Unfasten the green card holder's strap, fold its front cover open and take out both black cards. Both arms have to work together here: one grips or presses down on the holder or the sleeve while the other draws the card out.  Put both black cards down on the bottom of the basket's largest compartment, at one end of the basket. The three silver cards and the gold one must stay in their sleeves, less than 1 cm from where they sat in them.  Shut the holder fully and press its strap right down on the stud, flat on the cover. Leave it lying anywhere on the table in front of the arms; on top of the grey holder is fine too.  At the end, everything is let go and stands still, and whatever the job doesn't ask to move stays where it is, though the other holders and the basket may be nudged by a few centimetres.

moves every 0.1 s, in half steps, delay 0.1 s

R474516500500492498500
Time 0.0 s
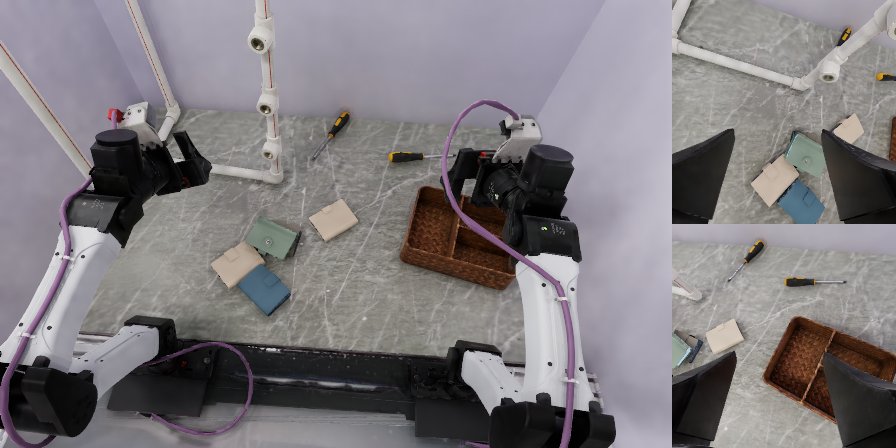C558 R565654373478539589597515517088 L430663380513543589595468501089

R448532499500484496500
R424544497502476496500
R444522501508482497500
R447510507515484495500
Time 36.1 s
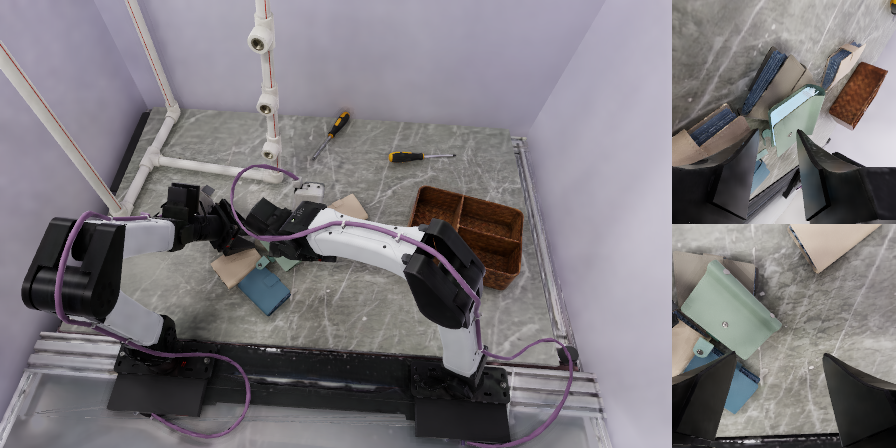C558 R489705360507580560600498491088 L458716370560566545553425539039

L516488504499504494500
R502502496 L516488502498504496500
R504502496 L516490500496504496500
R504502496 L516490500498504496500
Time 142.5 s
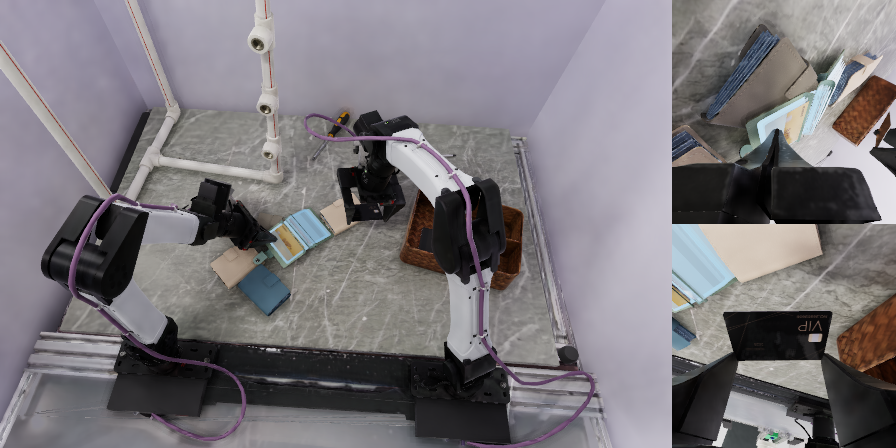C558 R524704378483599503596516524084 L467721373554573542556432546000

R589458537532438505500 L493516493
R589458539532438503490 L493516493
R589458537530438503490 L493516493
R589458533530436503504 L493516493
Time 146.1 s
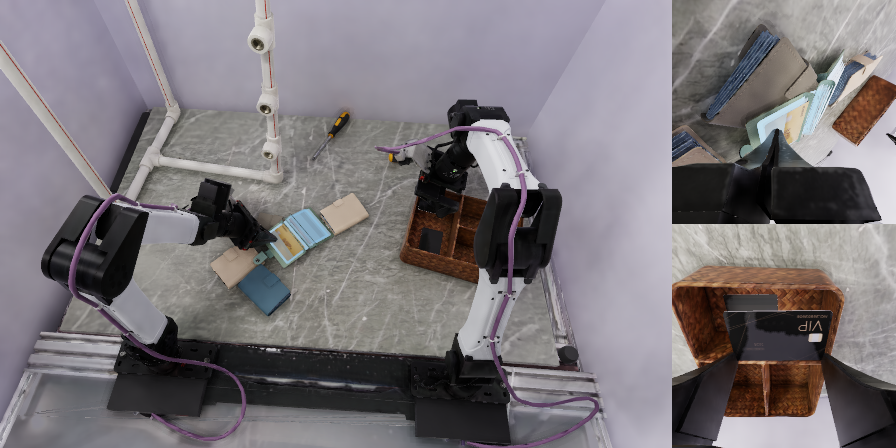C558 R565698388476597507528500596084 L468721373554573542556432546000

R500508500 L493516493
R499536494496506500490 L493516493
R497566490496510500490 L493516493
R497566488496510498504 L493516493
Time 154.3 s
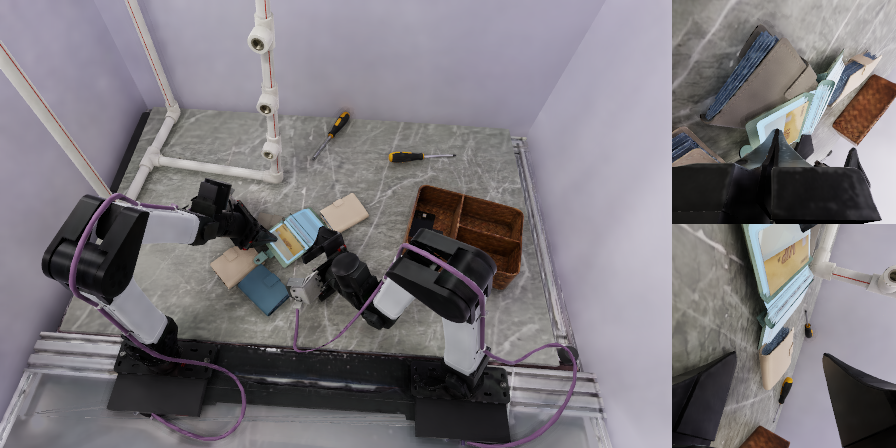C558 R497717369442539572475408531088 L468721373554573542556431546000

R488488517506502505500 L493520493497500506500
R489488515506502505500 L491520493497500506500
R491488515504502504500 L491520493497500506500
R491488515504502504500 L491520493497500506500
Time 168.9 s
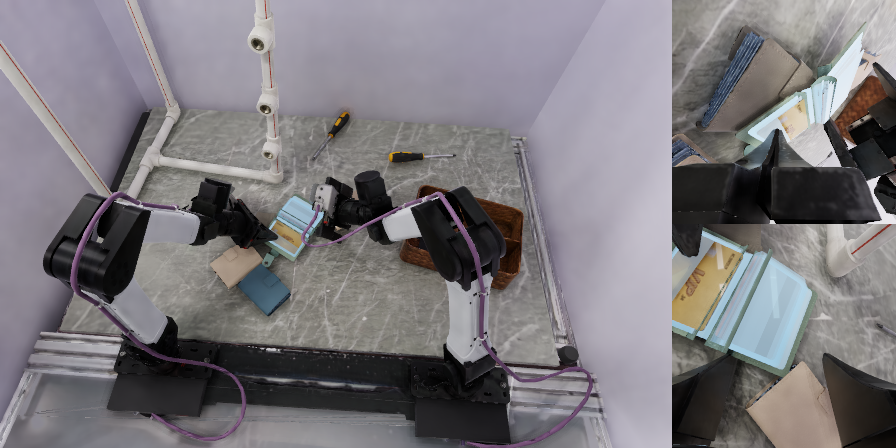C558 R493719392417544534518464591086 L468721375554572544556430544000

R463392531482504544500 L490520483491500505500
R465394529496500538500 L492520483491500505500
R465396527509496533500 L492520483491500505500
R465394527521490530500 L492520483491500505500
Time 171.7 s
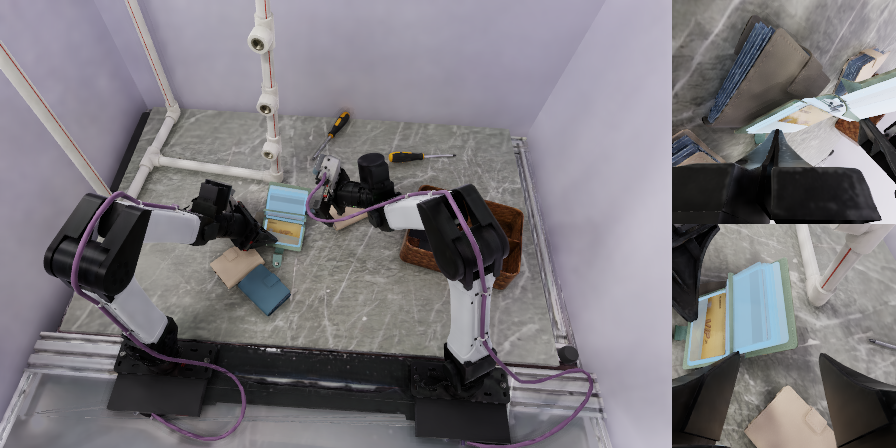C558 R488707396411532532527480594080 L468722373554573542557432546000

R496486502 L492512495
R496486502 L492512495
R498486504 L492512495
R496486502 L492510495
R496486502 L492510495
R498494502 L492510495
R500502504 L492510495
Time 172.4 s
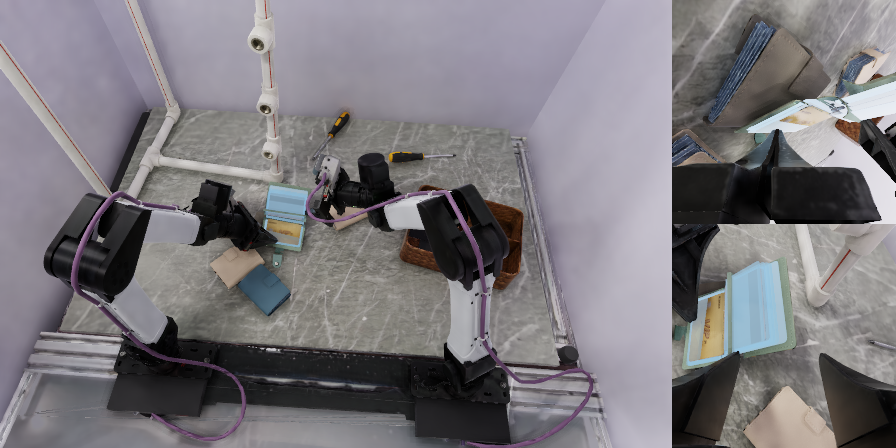C558 R488707396411531532527480594080 L468722373554573541557432546000

R502510504 L492510497
R502516504 L492510495
R502516504 L492510495
R503522506 L492510497
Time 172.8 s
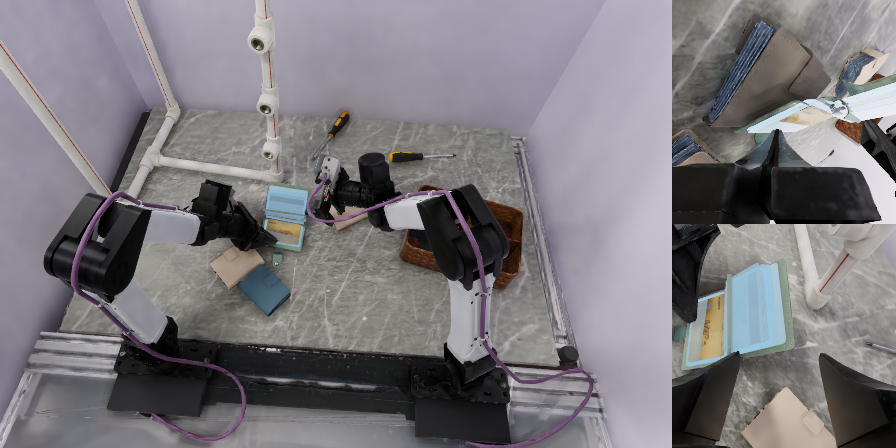C558 R488706396410530532526479594080 L468722373554573541557432546000

R503528508 L492510497
R503528508 L492510497
R503532510 L492510495
R505534513 L492510497
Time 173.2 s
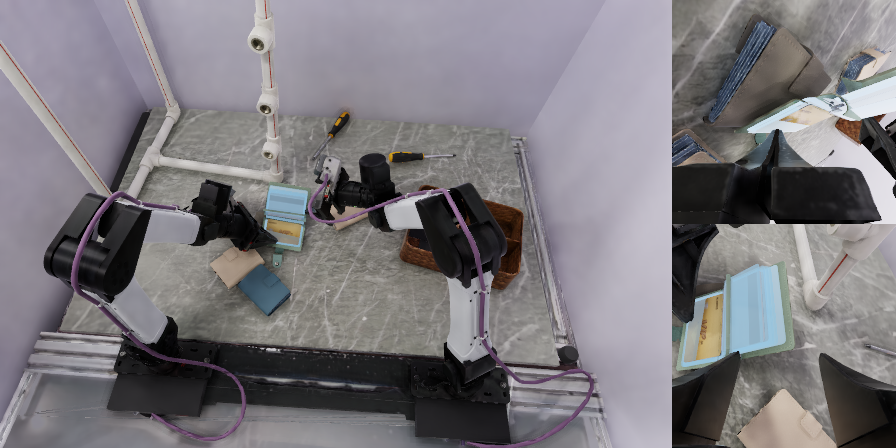C558 R488707397410529532526478594080 L468722373554573541557432546000

R505534513 L492510497
R505532511494502497500 L492510497
R503526508494502497500 L492510497
R503522506494502497500 L492510497
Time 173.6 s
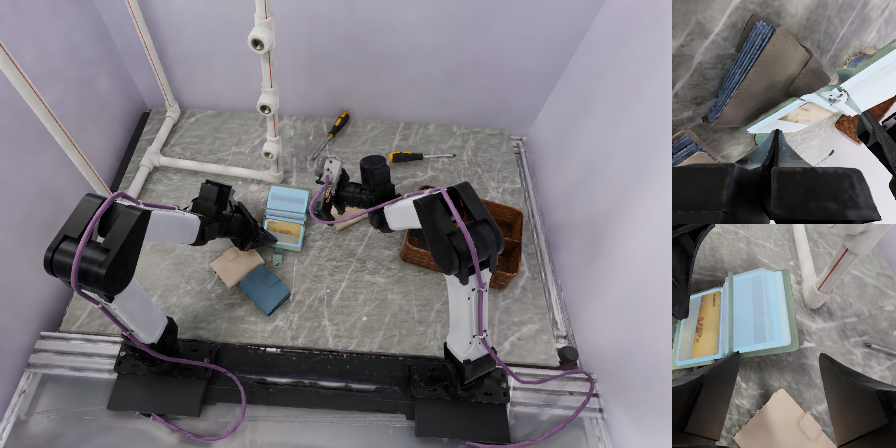C558 R488709398410528532526477594080 L468722373554573541557432546000

R501520506 L492512495
R501520506 L492512495
R501518506 L492512495
R502512504 L492512495
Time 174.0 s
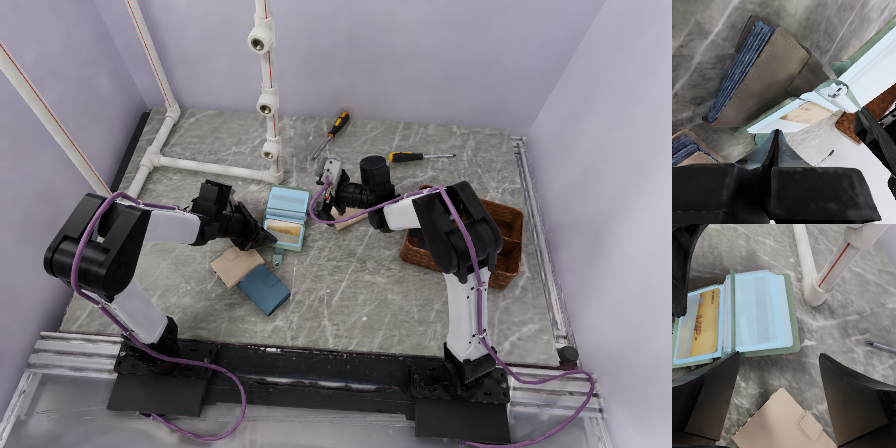C558 R488710398410529532526478594080 L468722373554573542557432546000

R500506502 L492512495
L492512495497498506500
L490512495497498506500
L492512495497498506500
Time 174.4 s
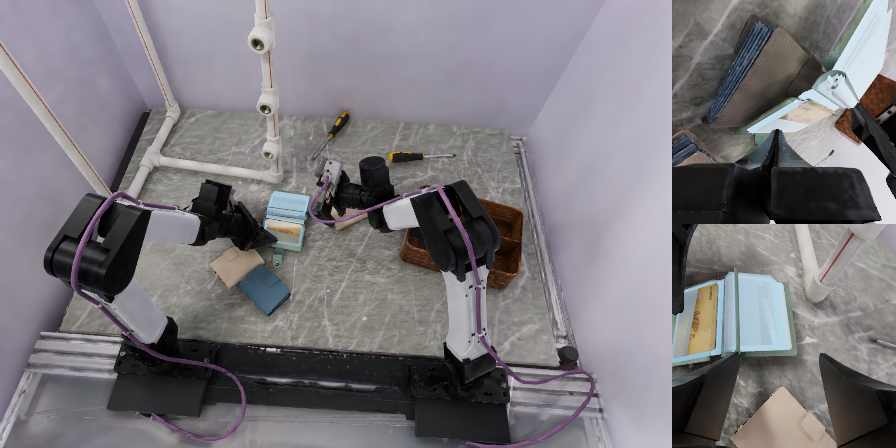C558 R488712398410530532526479594080 L468722373554573542557432546000

L492512495497498506500
L492512495497498506500
R506498499 L490512495497498506500
R512496499 L490512495497498506500
R516498498 L492512495497498506500
R520498496502500500508 L492512495497498506500
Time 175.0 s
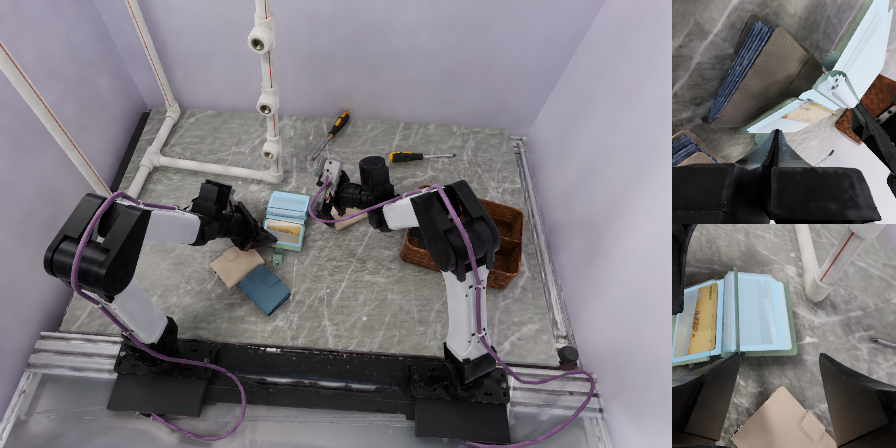C558 R489712399410530532527480594080 L468722373554573542557432546000

R525496494502500500508 L492512495497498506500
R523496490502498500506 L492512495497498506500
R517496486 L492512495
R514498483 L492512495
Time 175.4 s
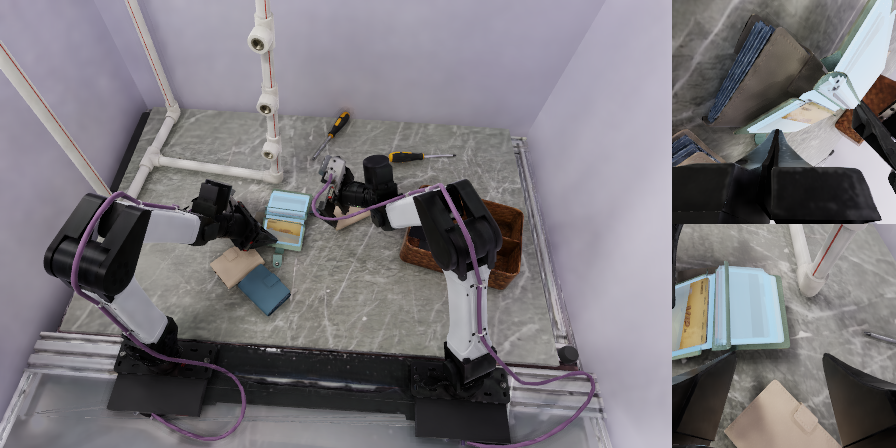C558 R491712400411530534528479594088 L468722373554573542557432546000

R510498481 L492512495
R508496481 L492510495
R508496483 L492510495
R508496483 L492510495
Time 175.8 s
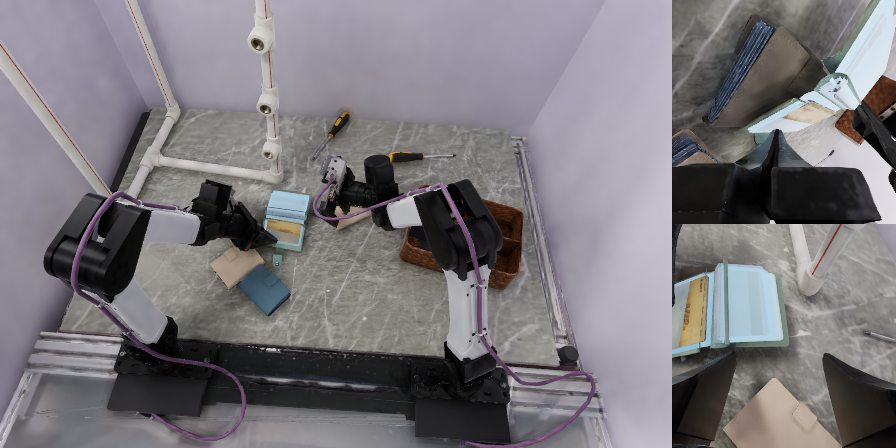C558 R491712400411530533528479594088 L468722373554573541557432546000

R507494487 L492510497
R505486494 L492510497
R500484498 L492510497
R500488500 L492510497
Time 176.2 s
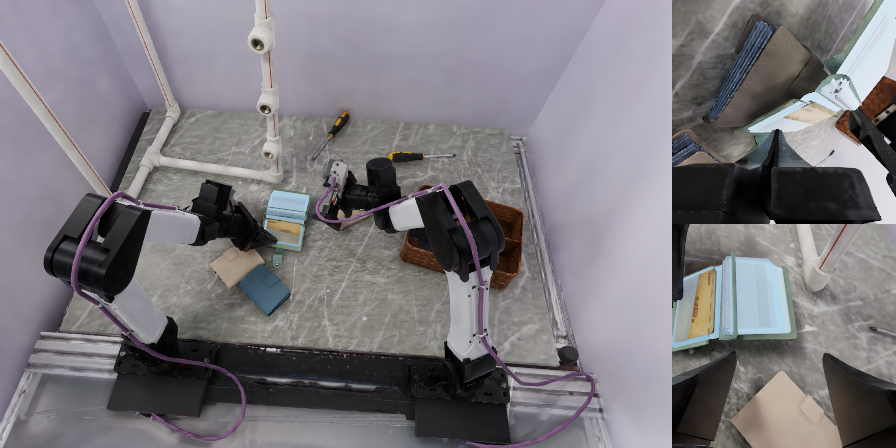C558 R492712398410530532527480594088 L468722373554573541557432546000

L492510497
L492510497
R500504500 L492510497
L492510497
L492510497
L492510497
L492510497
L492510497
L492508497
L492508497
L492508497
L492508497
L492508497
L492508499
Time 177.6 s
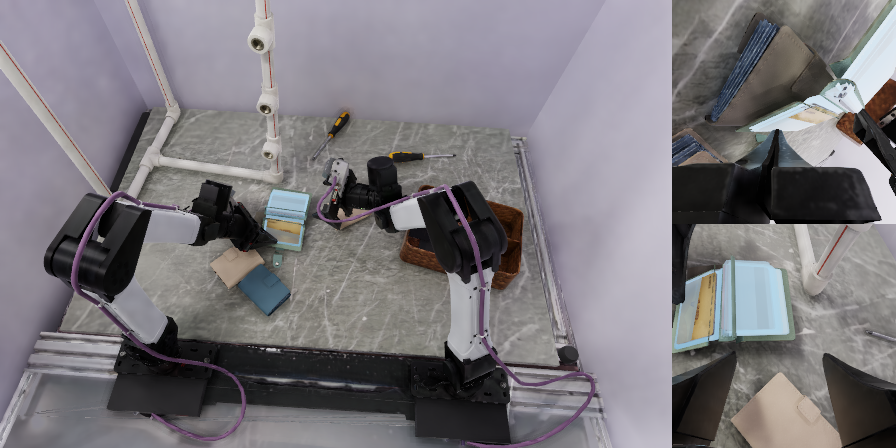C558 R492711398410530532526479594088 L467723373554574541557432546000

L494508499
R498502502483506504500 L494508499
R498502504467510509500 L494508499
R495502506455514512500 L494508499
R495500508444516515500 L494508499
R495498514440518514500 L494506499
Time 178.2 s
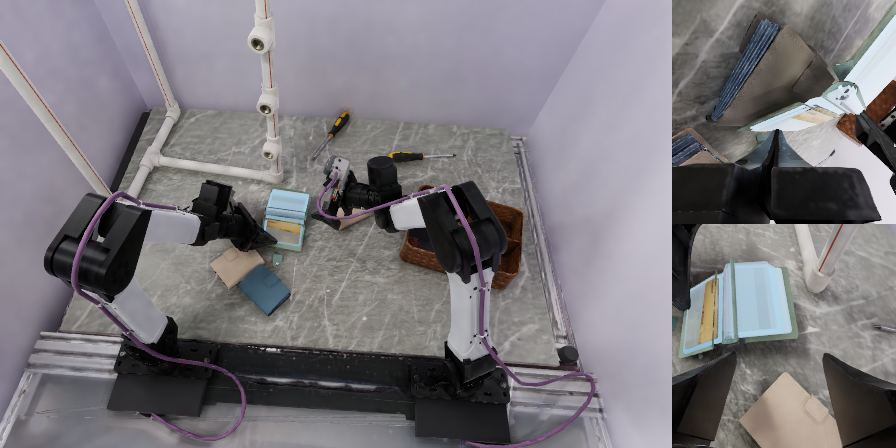C558 R492711397410530532530489595088 L467723373554574541557433547000

R495500514438518516500 L494506499
R495506510434516516500 L494506499
R493510505432516516500 L494506499
R492508503432516516500 L494506499
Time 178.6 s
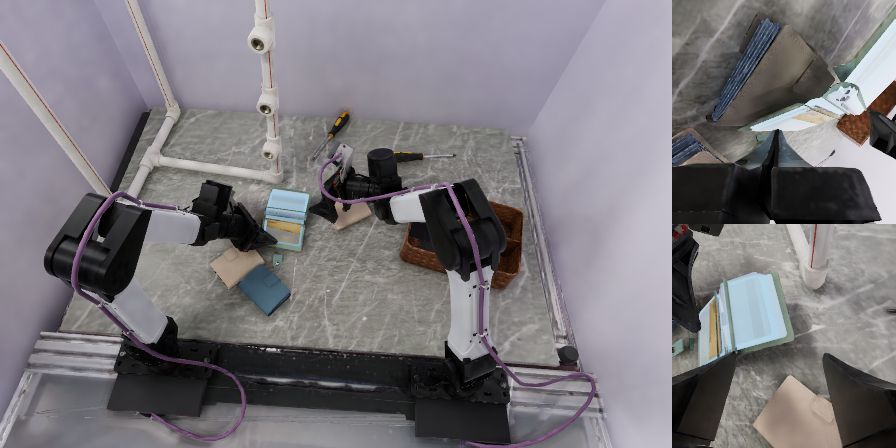C558 R492710399410531532537510592088 L467723373554574541557433547000

R492504503434516516500 L494506499
R492502503434516518500 L494506499
R493500505434516518500 L494506499
R493500505434514518500 L494506499
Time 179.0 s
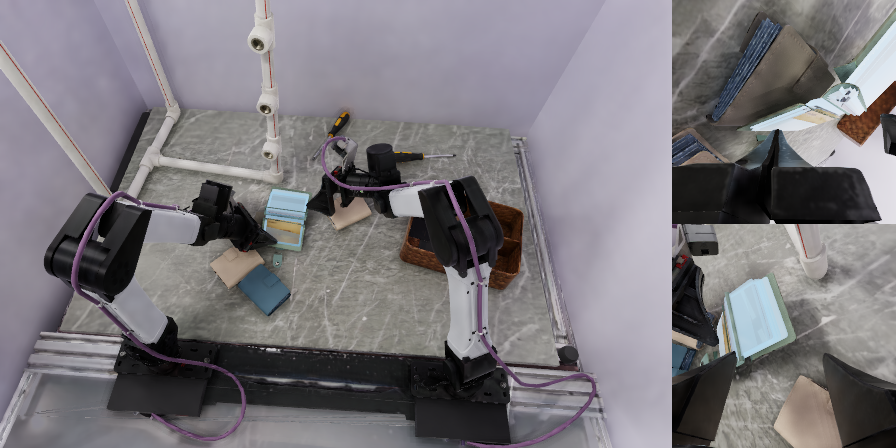C558 R491710400411533531543540581088 L467723373554574541557433547000

R493500505434514518500 L494506499
R491498505434514518500 L494506499
R492498503434514518500 L494506499
R492498503434514516500 L494506499
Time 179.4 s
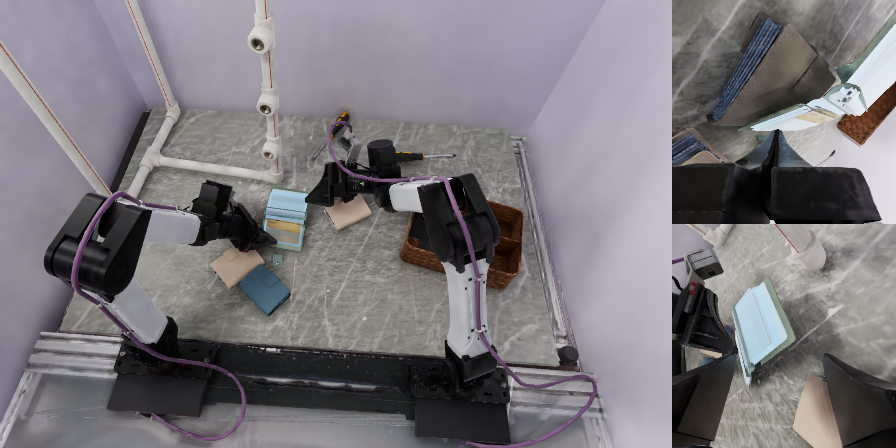C558 R491710400410534529544561566088 L467723372553574541558433547000

R491496505436516516500 L494506501
R491496505436516516500 L494506501
R493496507436516518500 L494504501
R493496507436514518500 L494504501
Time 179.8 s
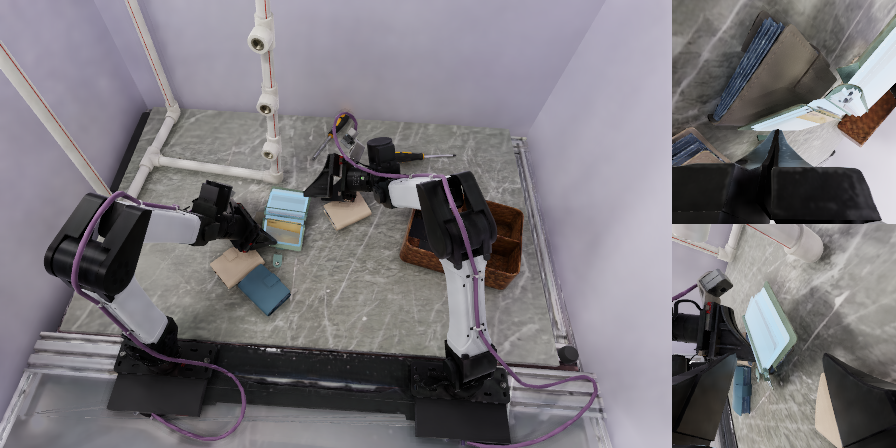C558 R490710400410535527544578544088 L467723372553574541558433547000

R493496509436514518500 L494504501
R493494507436514518500 L494504501
R491492507436514518500 L496504502
R485494509442512517500 L496504502
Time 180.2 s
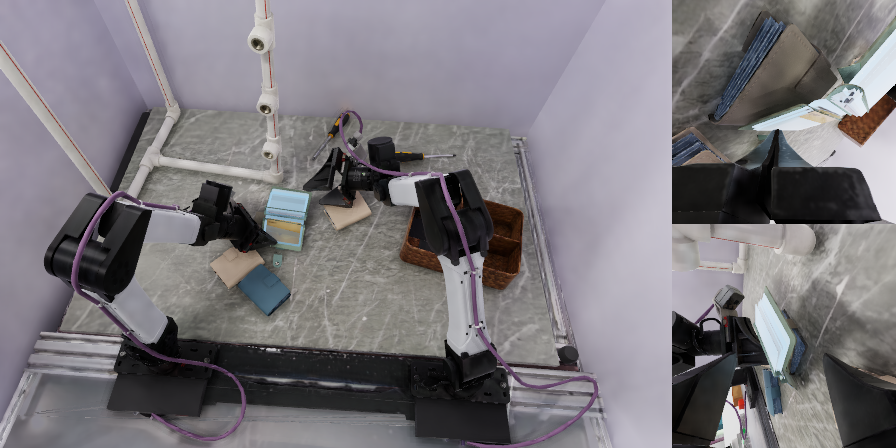C558 R489710401409535524539591515088 L467723372553574540558433547000

R477496510450510515500 L496504502
R463500510467504513500 L496504502
R451504509479498510500 L496504504
R443502513491494509500 L496504504
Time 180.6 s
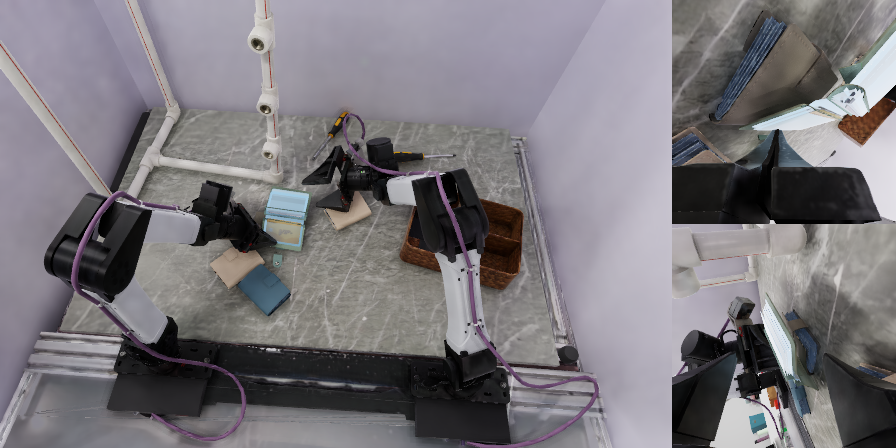C558 R488711402409535522534594493088 L467723372553574540558433547000

R433496510497492510500 L496502504
R444488499505488509500 L496502504
R461478492512486505500 L496502504
R476480494510488505500 L498498504
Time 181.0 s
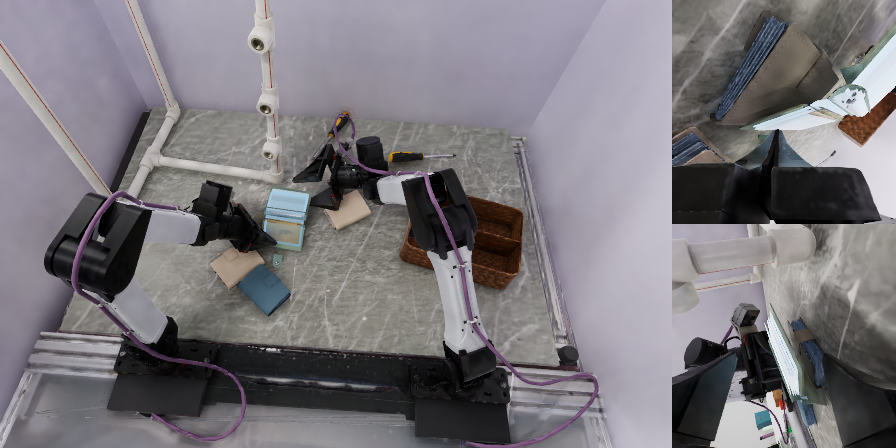C558 R482711404408532520531595493088 L467723372553575540558433547000

R484480500510492503500 L498494504
R484480502510492503500 L499488506
R486480503510494503500 L501482508
R486480503510494503500 L507470515508500499500
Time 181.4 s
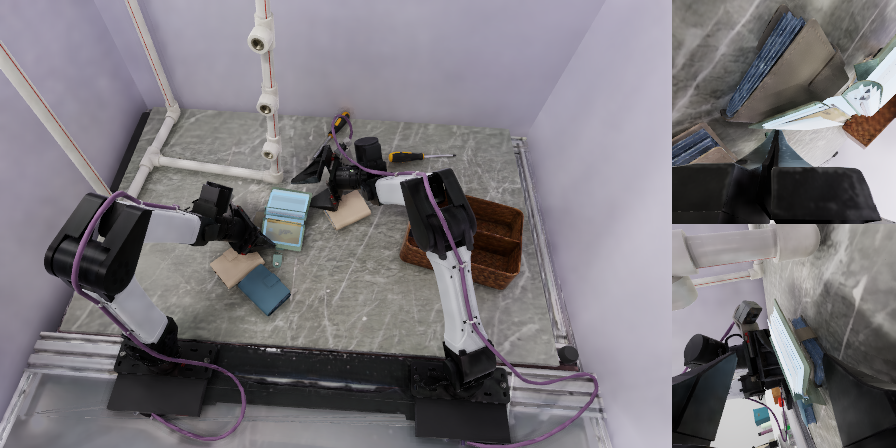C558 R481711402407531519531595494088 L466725370551577538559437550000

R486482503508494503500 L514458519511500493500
R486482503508494503500 L516448524513500493500
R488490501504496502500 L519436530513502491500
R492500495 L524428541515502489500
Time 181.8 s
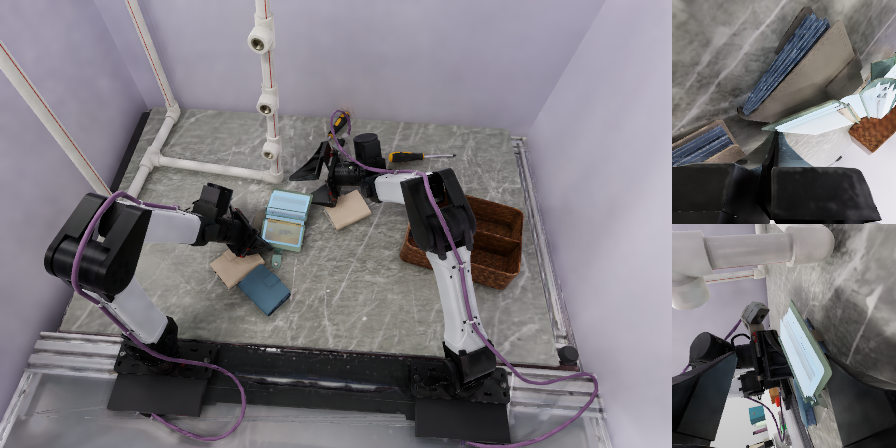C558 R479708404406529518530596499088 L464727369547580536561441553000

R498508496 L531422553517504486500
R500508496 L536426566520504484500
R500508498 L539432574522504482500
R500508498 L540448566522504482500
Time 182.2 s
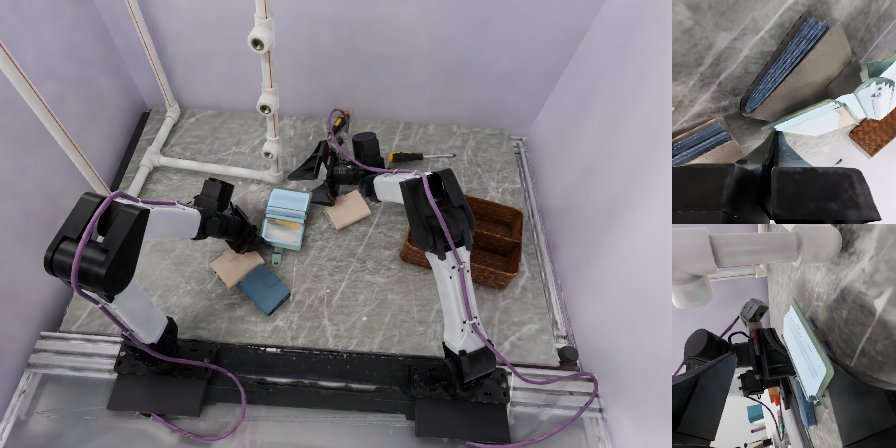C558 R479707403406529518529596499088 L464725371545582535562443554000

R500508498 L537460556522506482500
R500508498 L536464548522506482500
R500504500 L533464549524504482500
R502504500 L533462549524504480500
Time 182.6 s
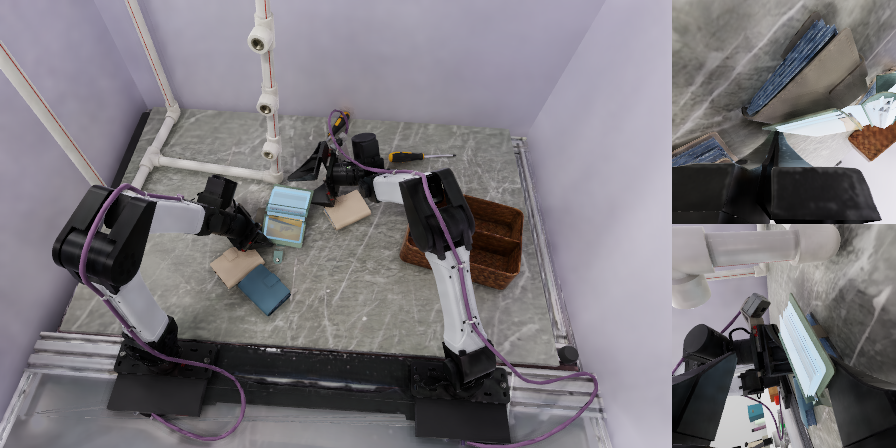C558 R479708403406529517529596499088 L465727373545583534562444555000

L533466549524504480500
L532470547524504482500
L532476545524504482500
L528474543522504484500
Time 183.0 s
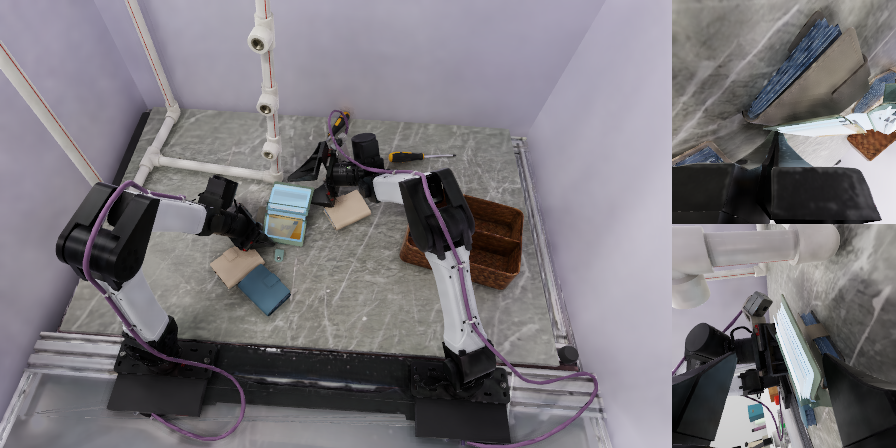C558 R479708403406529517529596499088 L466727374546582534561442554000

L526474541521502486500
L523474536519502488500
L521474534517502490500
L519474532517500490500
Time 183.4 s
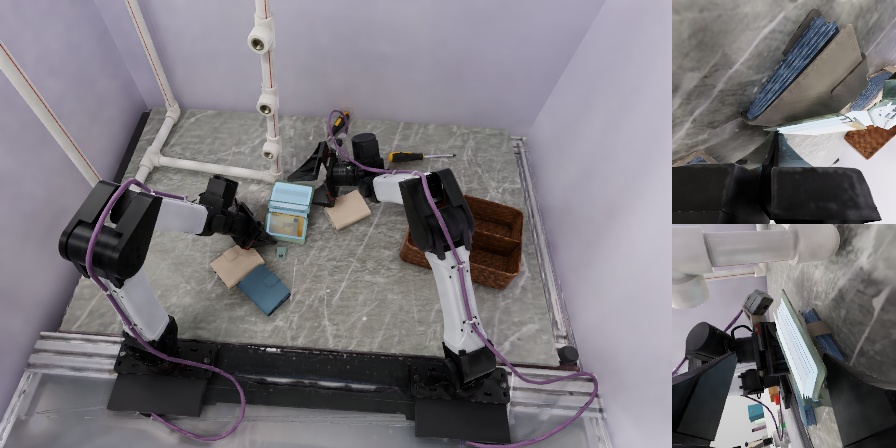C558 R479708403406529517529596499088 L467728375548580536561440552000

L517474532517500490500
L517474532517500490500
L517474532517500490500
L519474530517502490500
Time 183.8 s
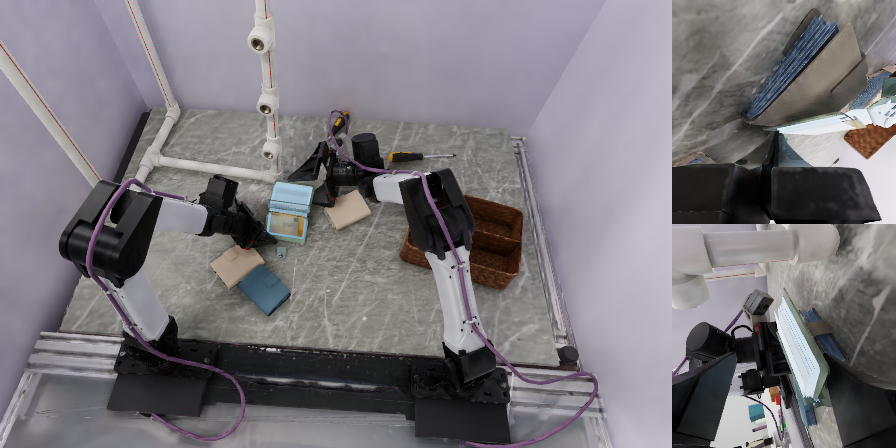C558 R479708403406529517529596499088 L467728375549580536561440552000

L517474530515502489500
L517474530515500489500
L517474530515500491500
L517474530515500491500
L517474530515502491500
L517474530515500491500
R500500500 L500500500500500500500
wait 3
L498494498
L494488495
L493482493
L489476491
L489466491502500498500
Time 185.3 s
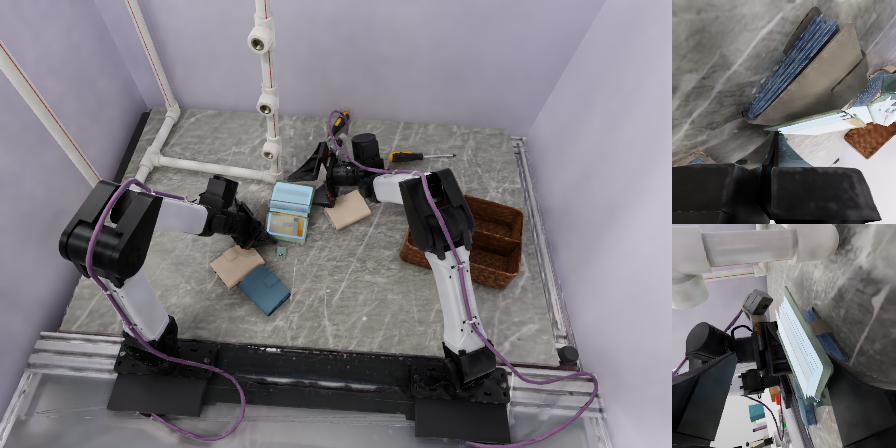C558 R479708403406529517529596498088 L467728375548580536561440552000

L491454493507500495500
L494442499511500491500
L502428504515502485500
L509414513520502482500
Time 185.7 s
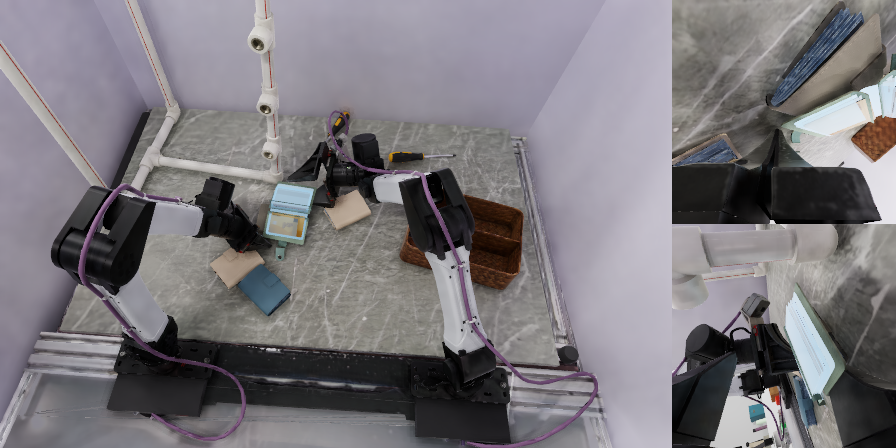C558 R479708403406529517530596498088 L463727372544583534563444554000

L514406517522504478500
L518416518520504478500
L521430516518504480500
L523442514516506479500
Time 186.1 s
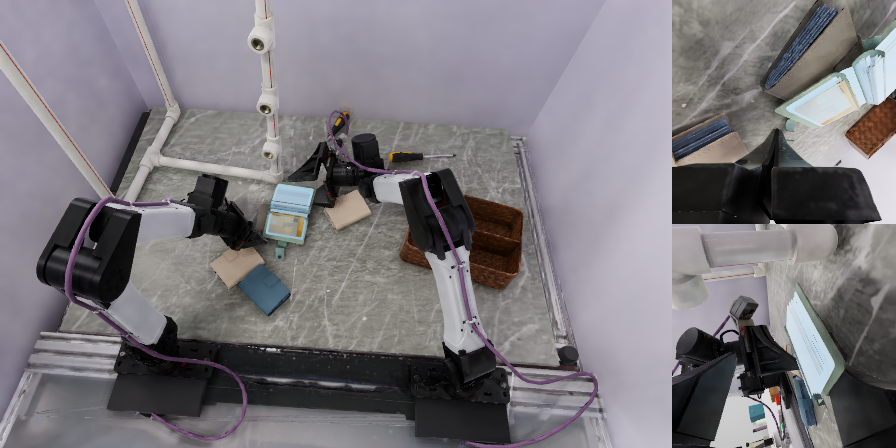C558 R479708403406529517530596498088 L461722372544581538562442553000

L523446514514506479500
L525444516516506479500
L524442518516506479500
L524446518514506481500
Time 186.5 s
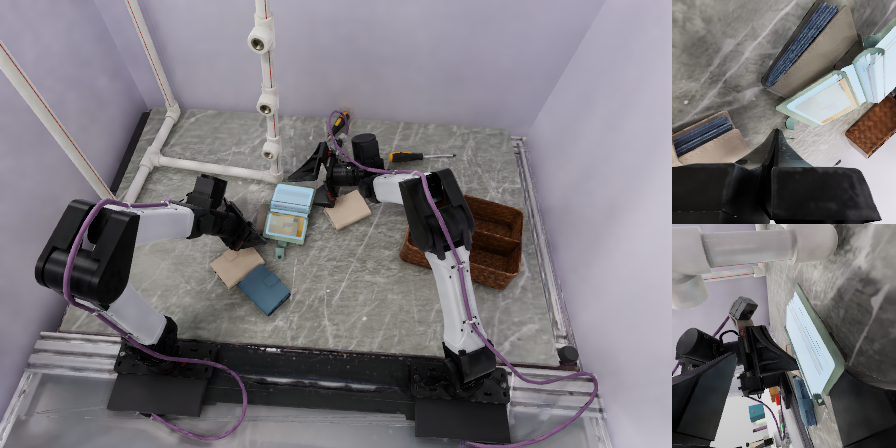C558 R479708403406529517530596498088 L461722371544581538562442553000

L523458514512506483500
L519474512507504487500
L513482509505502490500
L509488509503500494500
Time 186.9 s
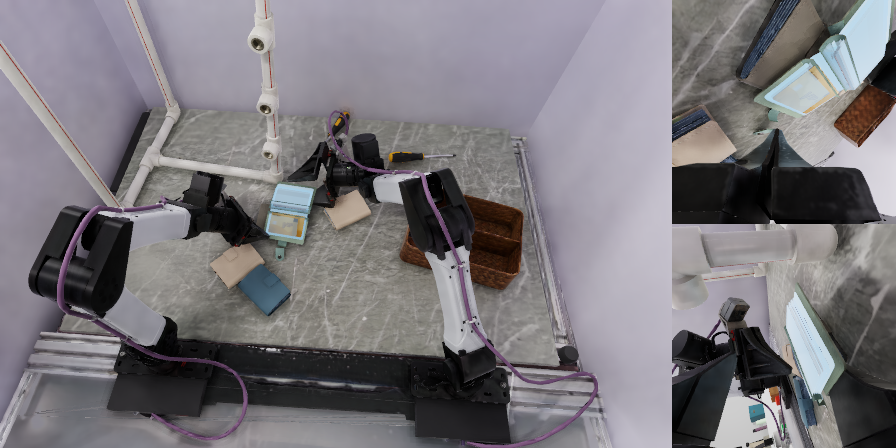C558 R479708403406529517530596498088 L464716373550576541559435548000

L503492506
L501496506
L499496506
L499498506
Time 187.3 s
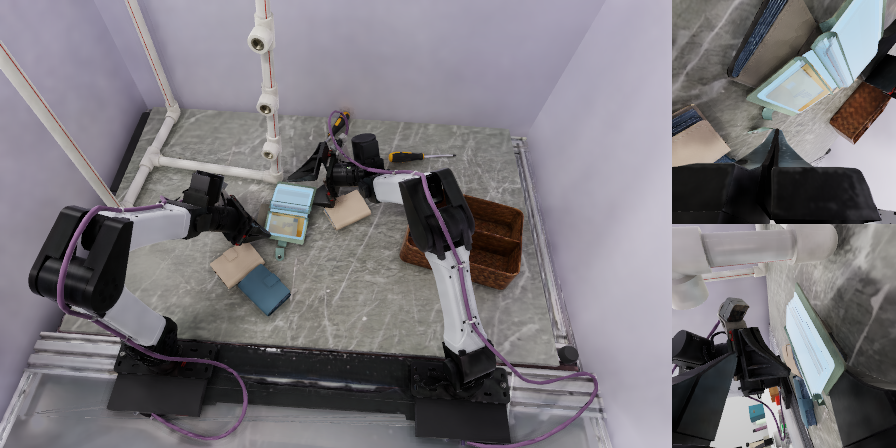C558 R479708403406529517530596498088 L464716373552575541557434548000

L500498504
hold
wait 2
R500504502498500500500 L511498515
R500508502496500500500 L523494528
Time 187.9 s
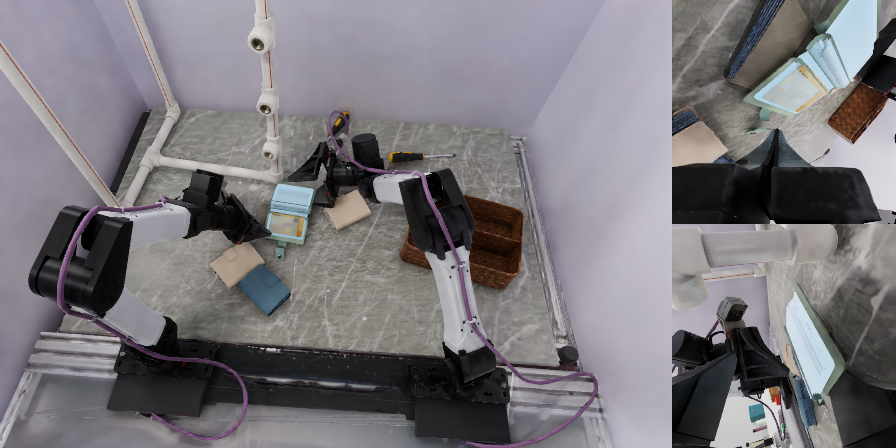C558 R479708403406529517530596498088 L465715374552574542557433548000

R500512504494502497500 L536492542
R500518504492502497500 L541504538496500504500
R499522506490502497500 L539520530491502505500
R497524506488502495500 L534530525491500507500
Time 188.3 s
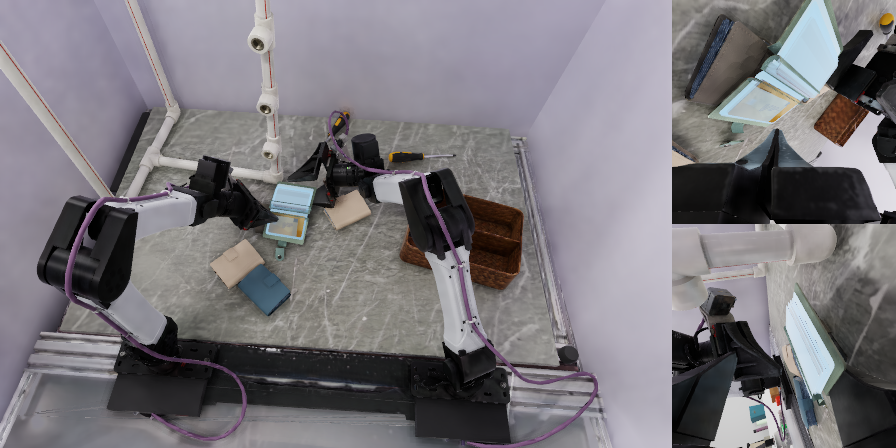C558 R479709403406530517530595497088 L469710382554571545555430545000

R497518506490502497500 L524538520491498507500
R497508508494502497500 L519542514491498507500
R497502508 L512544505493500505500
R497502508 L508544505495500506500
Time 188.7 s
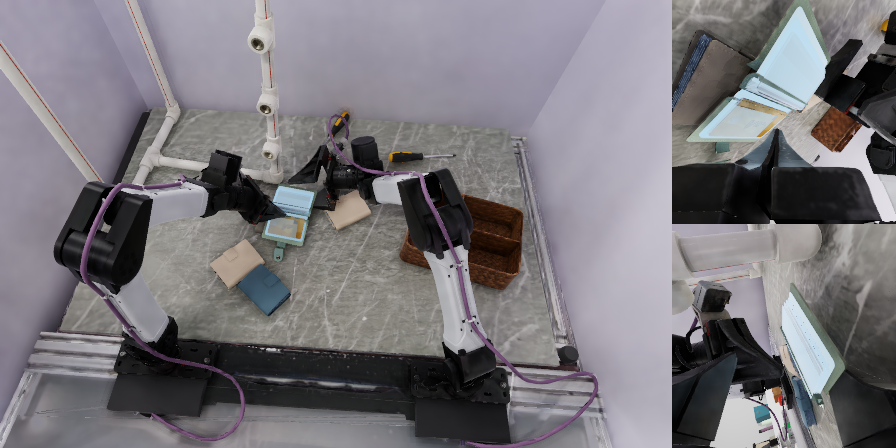C558 R479712403407532517531595494088 L473713386553573543556432547000

R497502508 L508542501
R497502508 L506540499
R497502508 L506540497
R497502506 L505544494
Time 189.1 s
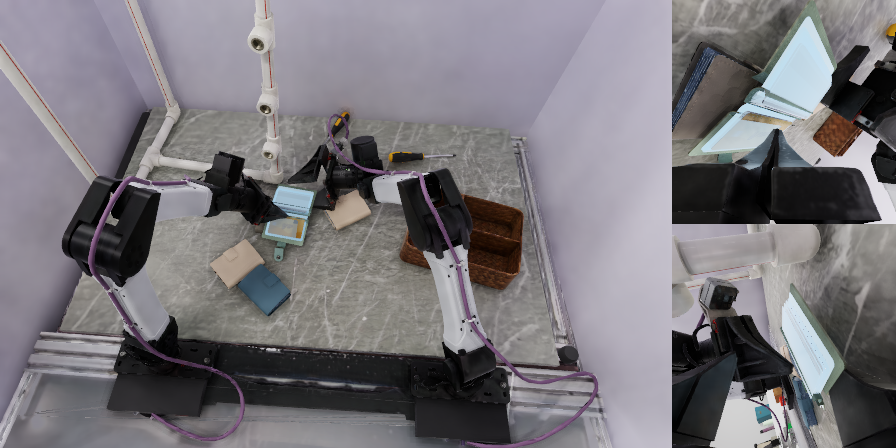C558 R479712403407532517531595493088 L473716387553573543556432548000

L505548492
L503550488495500506500
L502546484495502506500
L502546482495502506500
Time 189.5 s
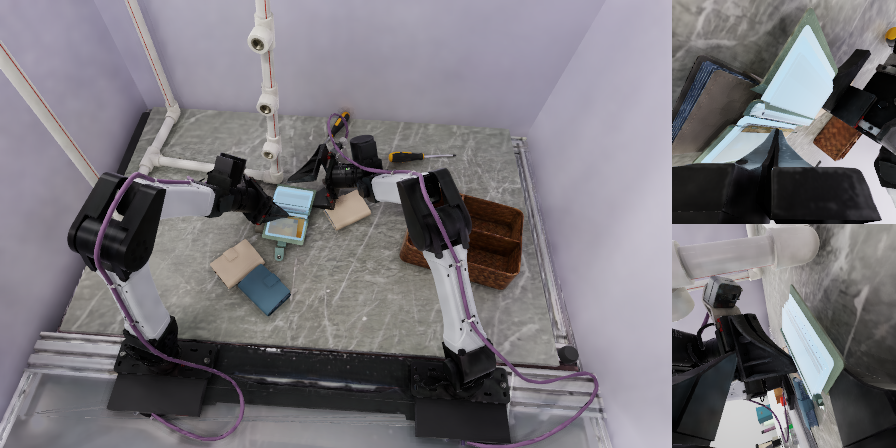C558 R479712404407532517531595492088 L474718389553572544556431546000

L500552480493502505500
L498554478491502507500
L499550474491502507500
L497544472491502507500
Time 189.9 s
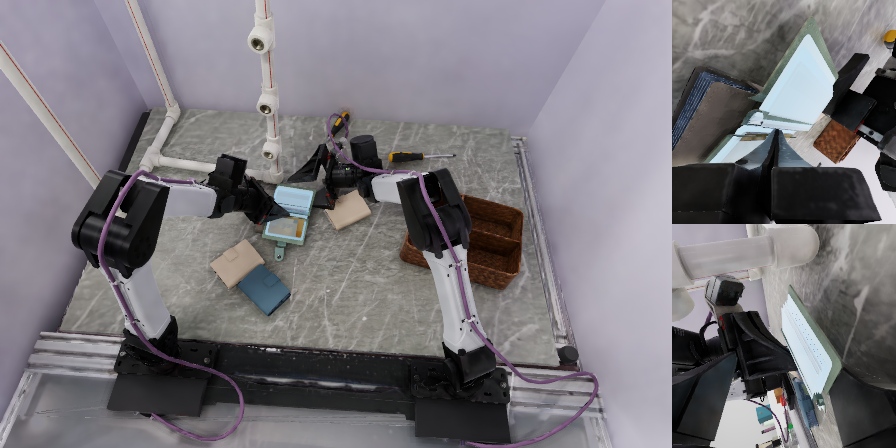C558 R478712404407532517531595492088 L474719390553572545555430546000

L497542472491502507500
L497542472491502507500
L497542472491502507500
L497538474491502507500
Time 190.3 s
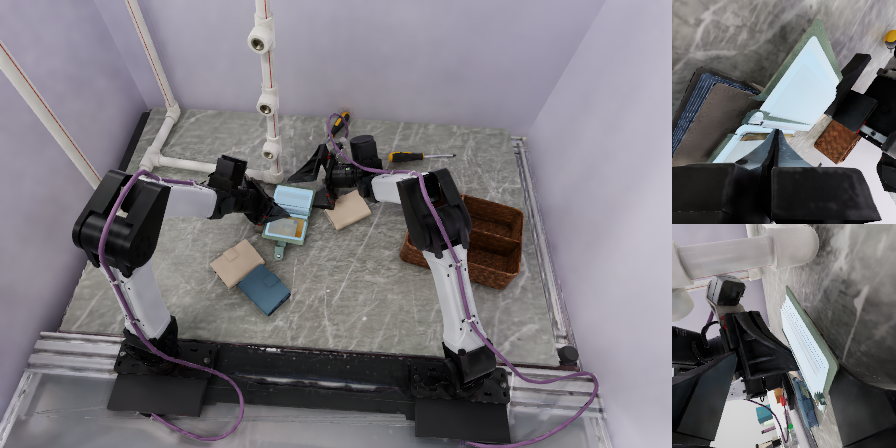C558 R478712404407532517531595492088 L474720390554571545555430545000

L496534476491500507500
L496532476489500507500
L494530475487500507500
L492530475487500507500
